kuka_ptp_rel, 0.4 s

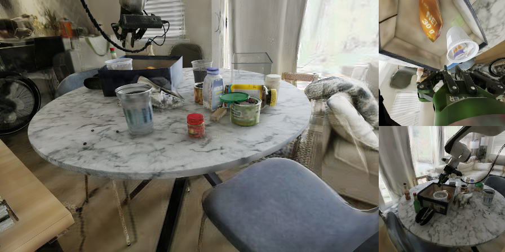R joints -3 21 5 -109 48 131 -100, 658 127 200, 16 58 -80, -93 35 7, 33. Camera 88 -654 272, 69 57 -46, 62 -79 -6

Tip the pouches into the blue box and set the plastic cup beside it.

PTP_REL {A1 -3.95, A2 4.66, A3 3.00, A4 -0.42, A5 12.09, A6 0.32, A7 -12.47}
GRIP(33.9)
